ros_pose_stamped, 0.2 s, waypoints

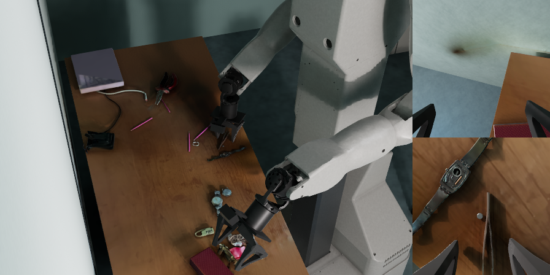R 203 -265 16, 15 11 -98, 53 -85 -1, 51. L 591 269 281, 77 5 -63, -3 -99 -12, 89. Base. Camera 1137 970 1544, -40 -58 -70, -82 57 0
right_pose: {position: {x: 0.2034, y: -0.2649, z: 0.0158}, orientation: {x: -0.957, y: -0.275, z: -0.089, w: 0.030}}
right_gripper: {position: 0.0507}
left_pose: {position: {x: 0.5910, y: 0.2685, z: 0.2812}, orientation: {x: -0.903, y: 0.040, z: -0.425, w: 0.046}}
left_gripper: {position: 0.0889}
base: {forward: 0.0000, left: 0.0000, turn_left: 0.000}

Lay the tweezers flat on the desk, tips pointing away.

right_pose: {position: {x: 0.2028, y: -0.2644, z: 0.0133}, orientation: {x: -0.957, y: -0.275, z: -0.089, w: 0.032}}
right_gripper: {position: 0.0513}
left_pose: {position: {x: 0.5911, y: 0.2688, z: 0.2813}, orientation: {x: -0.903, y: 0.039, z: -0.426, w: 0.046}}
base: {forward: -0.0002, left: -0.0001, turn_left: -0.001}
